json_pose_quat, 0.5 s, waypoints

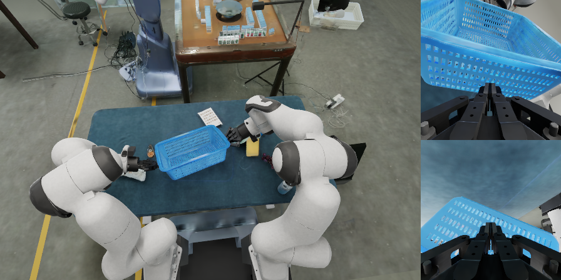R 494 -59 150, -25 81 -54, -97 -25 7, 2. L 376 261 147, 1 -97 -25, -66 -20 73, 2. Camera -32 4 1146, 48 0 -88, -2 -100 -2
{"right": {"position": [0.494, -0.059, 0.150], "rotation": [0.269, -0.682, 0.550, 0.400], "gripper": 0.002}, "left": {"position": [0.376, 0.261, 0.147], "rotation": [0.571, 0.743, -0.275, 0.216], "gripper": 0.002}}

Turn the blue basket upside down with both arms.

{"right": {"position": [0.486, -0.048, 0.189], "rotation": [0.120, -0.517, 0.622, 0.576], "gripper": 0.000}, "left": {"position": [0.375, 0.248, 0.190], "rotation": [0.701, 0.701, -0.020, 0.128], "gripper": 0.000}}
